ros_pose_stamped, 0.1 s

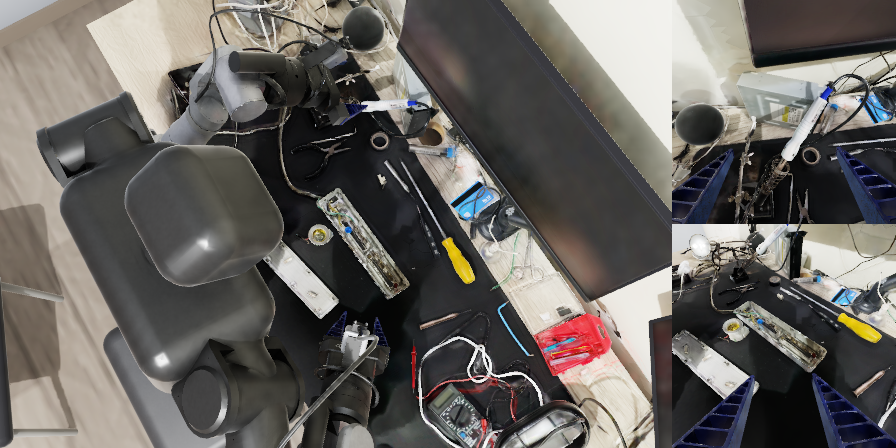R 211 -182 147, 58 65 -50, 74 -67 -1, 58. L 437 212 212, 80 -14 -58, -15 -99 4, 103. Camera 92 -287 1471, 13 21 -97, 85 -52 0
right_pose: {position: {x: 0.2111, y: -0.1822, z: 0.1474}, orientation: {x: -0.792, y: -0.349, z: -0.458, w: 0.206}}
right_gripper: {position: 0.0584}
left_pose: {position: {x: 0.4368, y: 0.2121, z: 0.2119}, orientation: {x: 0.888, y: -0.060, z: 0.454, w: 0.051}}
left_gripper: {position: 0.1034}

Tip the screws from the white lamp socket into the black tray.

right_pose: {position: {x: 0.2134, y: -0.2047, z: 0.1504}, orientation: {x: -0.797, y: -0.340, z: -0.459, w: 0.197}}
right_gripper: {position: 0.0590}
